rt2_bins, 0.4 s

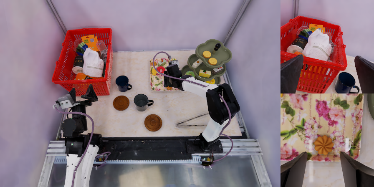R 404 -147 80, 69 1 -72, 2 -100 1, 56. L 206 323 345, 94 15 31, 7 -97 25, 86. Camera -170 27 954, 49 3 -87, 0 -100 -4

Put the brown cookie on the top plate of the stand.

0 135 131 123 132 122 130 59 128 128 128 128 128 128 0
